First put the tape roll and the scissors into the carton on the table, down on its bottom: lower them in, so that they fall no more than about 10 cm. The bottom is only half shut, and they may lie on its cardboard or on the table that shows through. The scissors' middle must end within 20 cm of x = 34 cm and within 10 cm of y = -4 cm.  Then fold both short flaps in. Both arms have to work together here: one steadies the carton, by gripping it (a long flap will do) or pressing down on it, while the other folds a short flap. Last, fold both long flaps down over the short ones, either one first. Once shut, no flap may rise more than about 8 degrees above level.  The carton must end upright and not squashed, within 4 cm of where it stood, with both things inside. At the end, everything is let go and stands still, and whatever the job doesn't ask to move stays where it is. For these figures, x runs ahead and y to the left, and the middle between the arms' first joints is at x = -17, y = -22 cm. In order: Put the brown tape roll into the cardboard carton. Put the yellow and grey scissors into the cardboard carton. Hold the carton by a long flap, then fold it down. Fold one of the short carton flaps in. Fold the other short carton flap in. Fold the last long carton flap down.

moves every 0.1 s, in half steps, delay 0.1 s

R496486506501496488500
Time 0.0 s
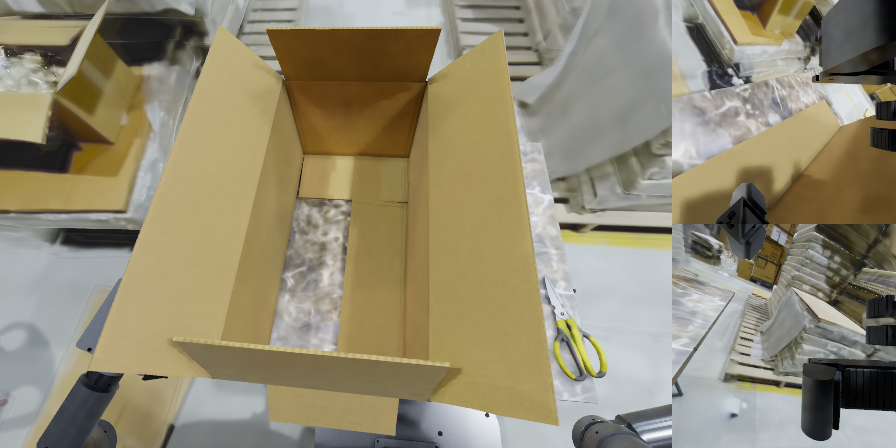C565 R647637271505536593405473515124e624636180 L433633285500595531507470595129e453635189

R491472513503492476500
R481458519504486464500
R471446524505482456500e516502497
R463444526507482451500e516502499
R457448527505482452500
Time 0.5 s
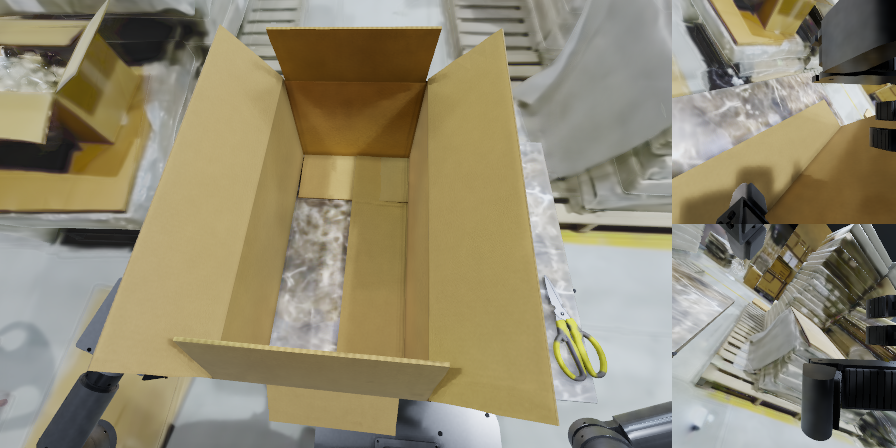C565 R642627275504531595400503503124e629637180 L433633285500595531507470595129e453635189

R456448533503482452500
R452448537505482452500
R448448543503482452500
R447448547501482452500
R441448554499480452500
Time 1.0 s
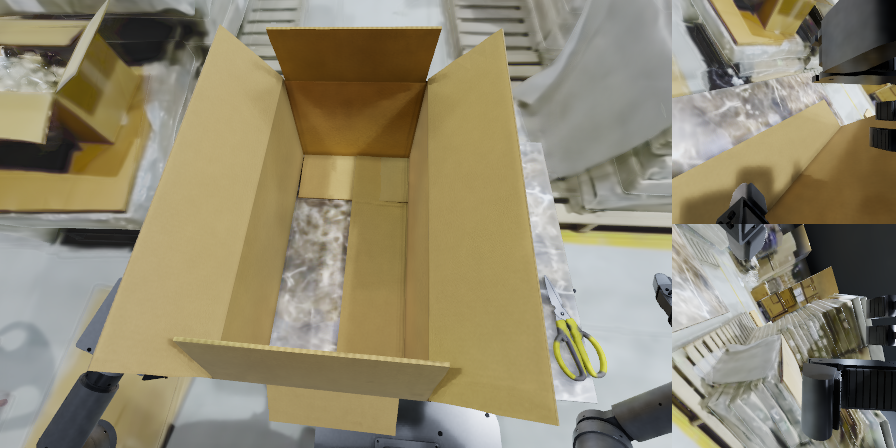C565 R629613285502528596413547488124e638636186 L433633285500595531507470595129e453635189

R437450560497480452500
R432454564495480452500
R428454566495480452500
R420456565491476454500
R416458565487476457500
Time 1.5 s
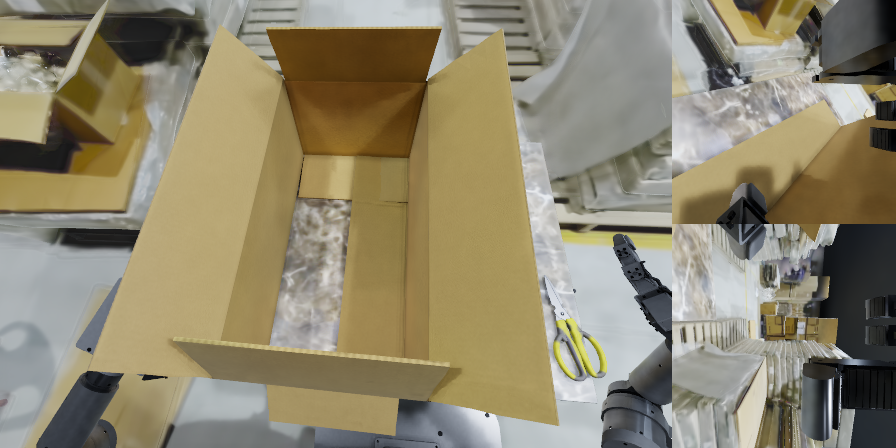C565 R610601302496534594447579470124e650633197 L433633285500595531507470595129e453635189

R411460559484474459500
R409464553482474461500
R408472541482472463500e502482542
R406476530480472465500e490486541
R411480515482472469500
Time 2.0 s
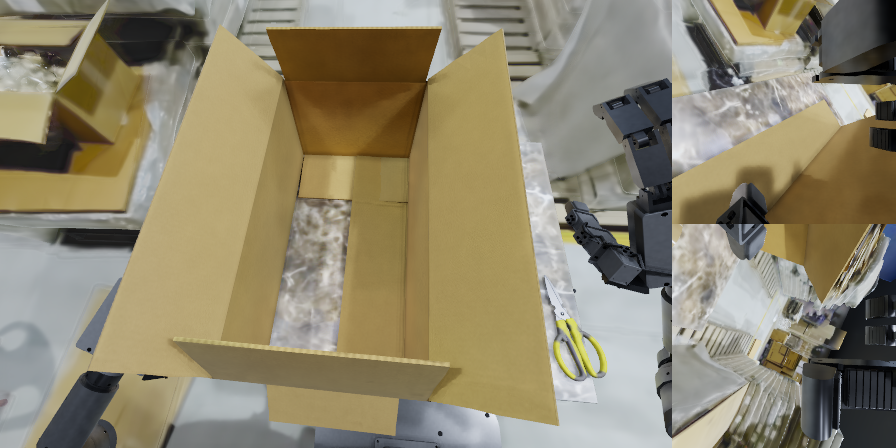C565 R585593316490551585490585448124e656628210 L433633285500595531507470595129e453635189

R410484503482466471500
R424496494480468473500
R435504488479470475500
R469520488475476479500
R503530488471484484500
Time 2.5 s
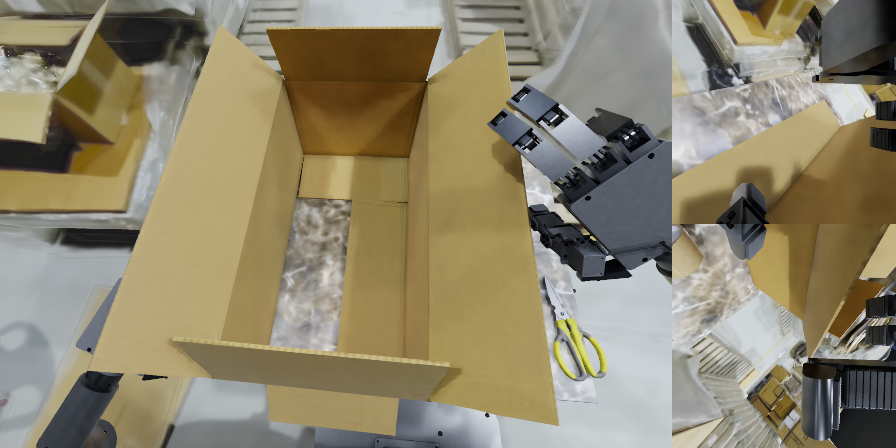C565 R565593316484571569528570435124e649626218 L433633285500595531507470595129e453635189

R533536488471494488500
R549536489471500492500
R553538489472506496500
R553540489474508500500
R542532492480508499500e505506486
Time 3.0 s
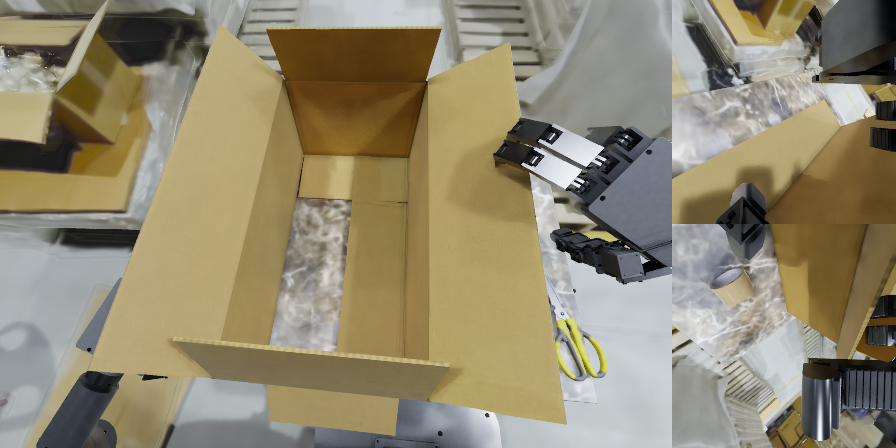C565 R575603312488588546535547419124e644628215 L433633285500595531507470595129e453635189

R528524496486506499500
R514512499494502500500
hold
hold
hold
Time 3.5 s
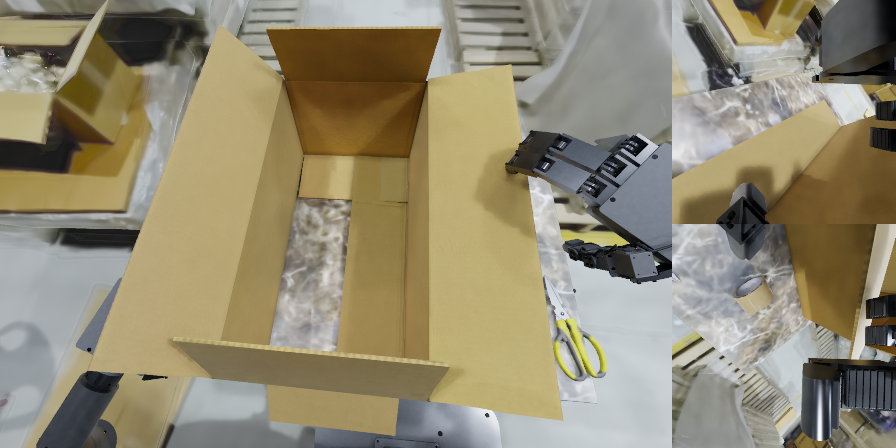C565 R580608311489592538532539414124e644629213 L433633285500595531507470595129e453635189

hold
R514488503500504502500
R526478504498508506500
R541476508494512508500
R551478511493514510500
R543504518488514507486
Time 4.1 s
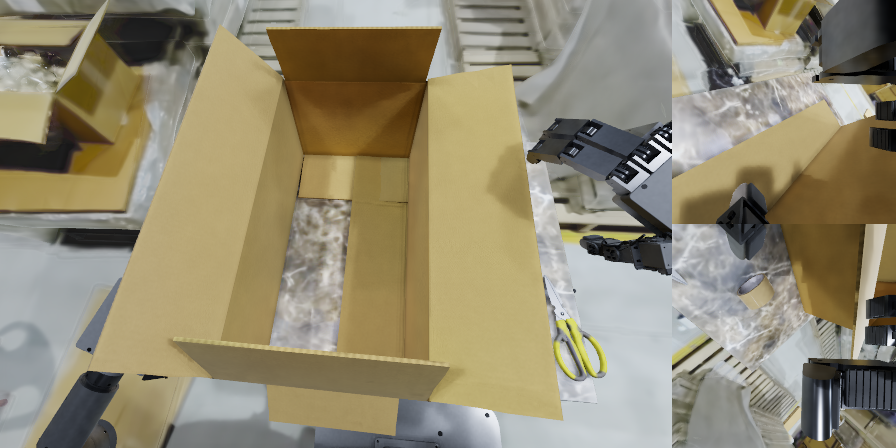C565 R587604312487592536524538411124e643629212 L433633285500595531507470595129e453635189

R529532522484514503486
R512564529480514497493
R498590534476514493490
R480598533474510494500
R466598532475508491500
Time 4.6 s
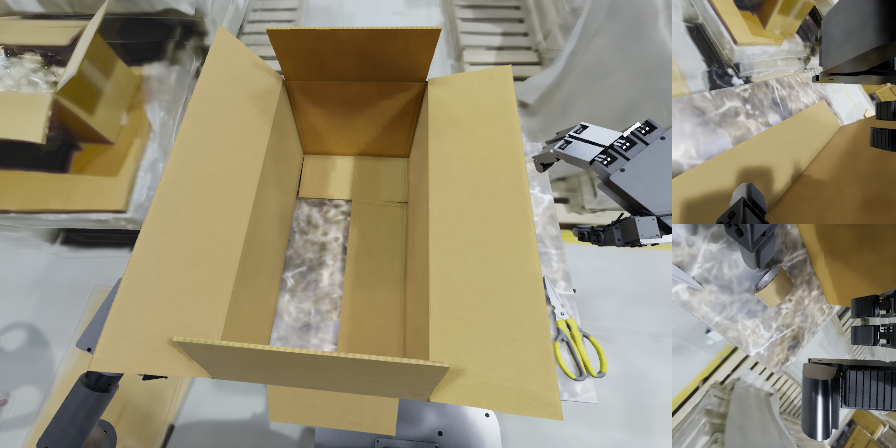C565 R591619319491598520512521403097e634629213 L433633285500595531507470595129e453635189

R453594527477504491500
R443588521479502491500
R451564515486500493500
R460544508492498496500
R480520505
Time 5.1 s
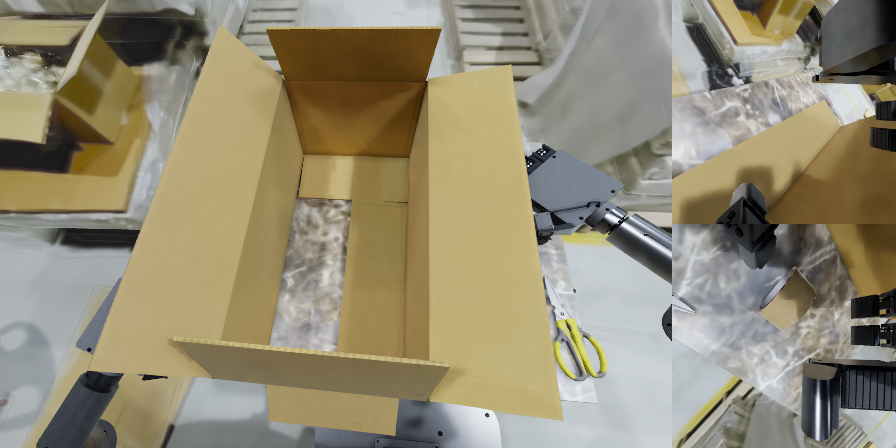C565 R578643325499600500510500401097e622626217 L433633285500595531507470595129e453635189

R496502502
hold
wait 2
R502526502
R506552506498502498500
R506552504
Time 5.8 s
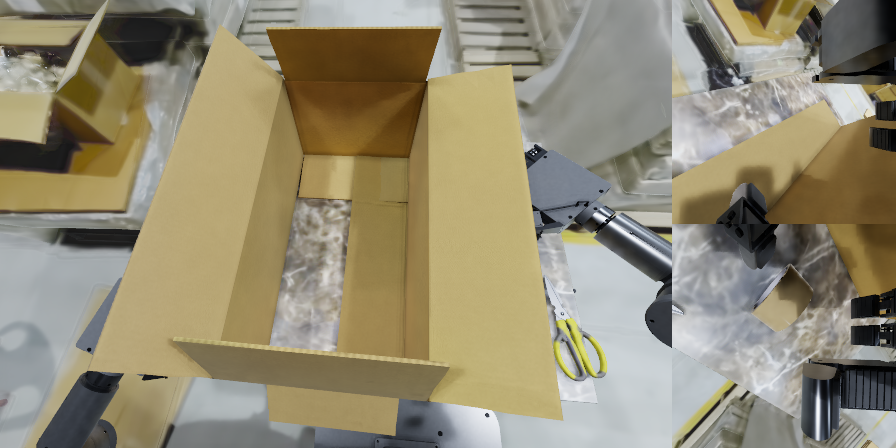C565 R578646326500600501510501400097e622626217 L433633285500595531507470595129e453635189

R504546502
R502540502
R500536500
R500520500500500500460
R500504500500500500460
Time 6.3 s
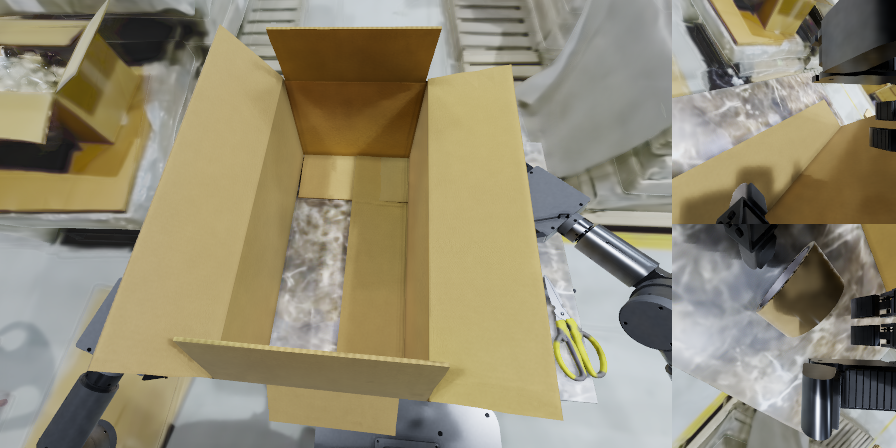C565 R579657327500600500509500400074e625627216 L433633285500595531507470595129e453635189

R500500500500500500460
R500500500500500500460
R500500500500500500474
R500500500500500500473
R500500500500500500473
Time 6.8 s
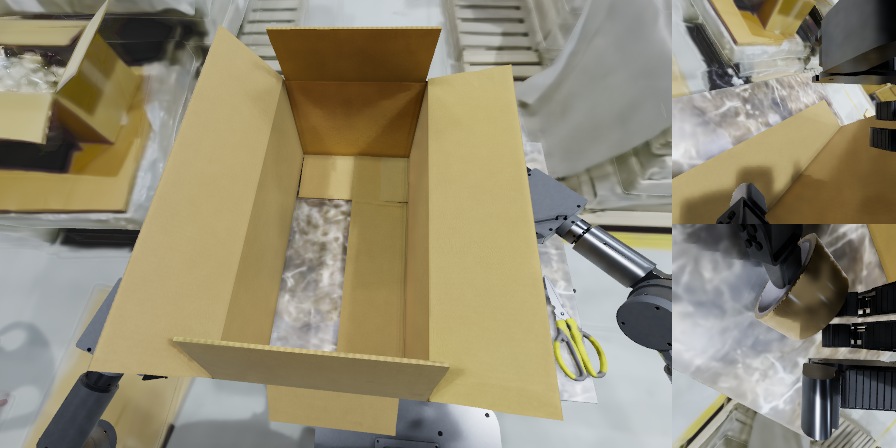C565 R579658327501600499509499400038e625627216 L433633285500595531507470595129e453635189

R500500500500500500473
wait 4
R498480500502496504490
R498460500506494508490
R508434502511492509490
R516412501513490513490
R536398504513492511490
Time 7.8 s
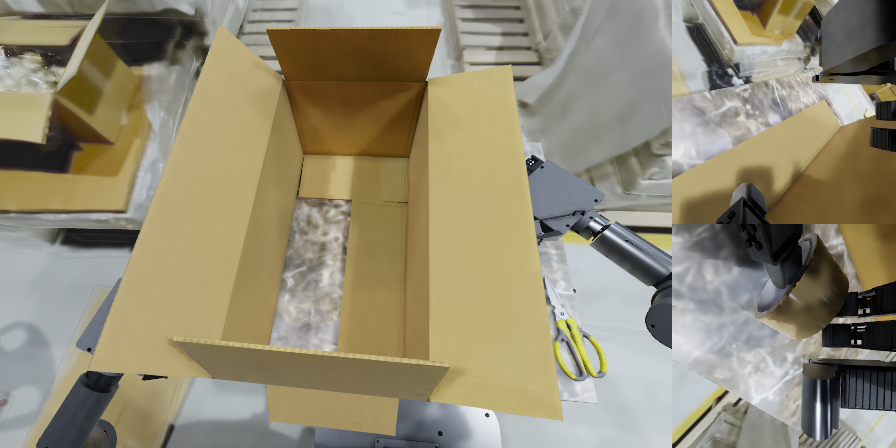C565 R579648326494600505514506401038e632627217 L433633285500595531507470595129e453635189

R552394507512494507490
R551388509514494505490
R547386507514492503490
R539384508514490499490e572456540
R530380506514490497490e567448542
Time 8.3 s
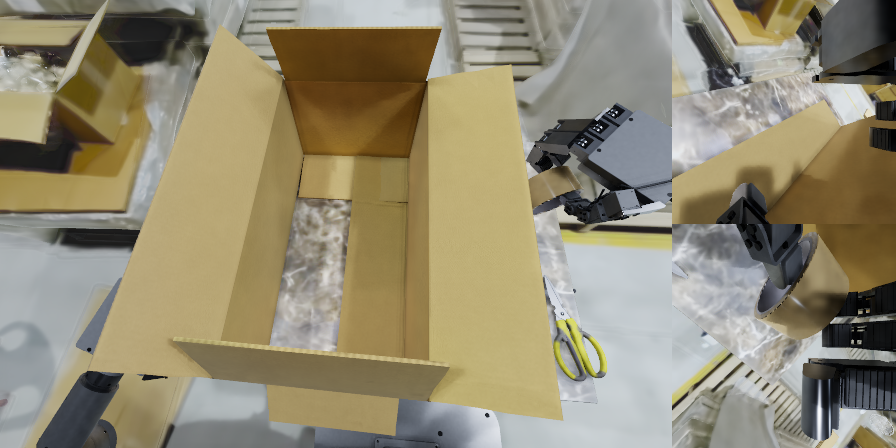C565 R591617329488598517521520404038e649620224 L433633285500595531507470595129e453635189

R516378505516490495490
R502376504516488495490
R474390502512486495490
R452404501512486493490
R424422496510484491490
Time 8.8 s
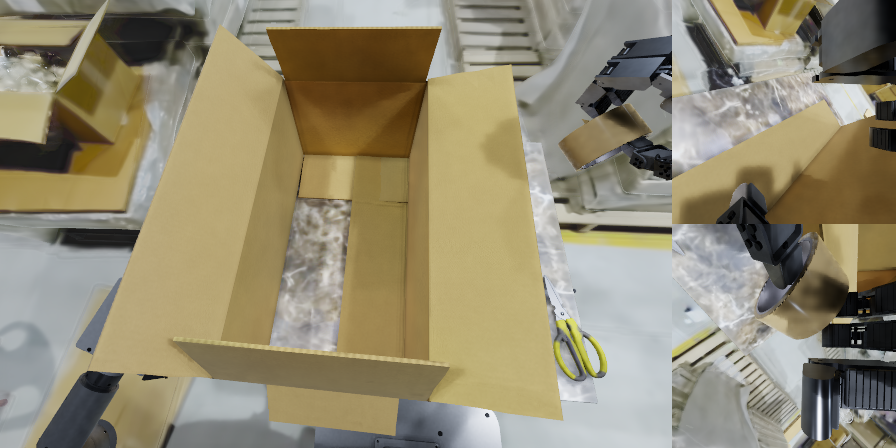C565 R591585330489595529533531411037e657605237 L433633285500595531507470595129e453635189

R404440496507482490490
R387462495505482490490
R377480493503482490490
R375498489503484488490
R377510487501486488490
